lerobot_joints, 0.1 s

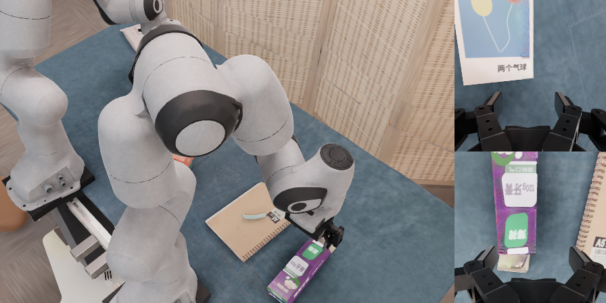R joints -63 -1 37 -161 4 160 100, 333 -422 81, 1 2 -100, -7 100 1, 85. L joints 9 24 7 -127 -25 129 23, 458 325 49, -23 -36 -91, -49 -76 42, 62. Camera -227 -674 1131, 44 44 -78, 71 -70 1
{"right_j1.pos": -63.4, "right_j2.pos": -0.9, "right_j3.pos": 36.7, "right_j4.pos": -160.8, "right_j5.pos": 4.0, "right_j6.pos": 160.0, "right_j7.pos": 100.3, "right_grip.pos": 100, "left_j1.pos": 8.9, "left_j2.pos": 24.1, "left_j3.pos": 7.0, "left_j4.pos": -126.7, "left_j5.pos": -24.9, "left_j6.pos": 128.6, "left_j7.pos": 22.8, "left_grip.pos": 73}

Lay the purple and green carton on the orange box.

{"right_j1.pos": -64.4, "right_j2.pos": -3.9, "right_j3.pos": 34.0, "right_j4.pos": -165.0, "right_j5.pos": 7.8, "right_j6.pos": 161.6, "right_j7.pos": 93.2, "right_grip.pos": 100, "left_j1.pos": 8.9, "left_j2.pos": 24.1, "left_j3.pos": 7.0, "left_j4.pos": -126.7, "left_j5.pos": -24.9, "left_j6.pos": 128.6, "left_j7.pos": 22.8, "left_grip.pos": 73}
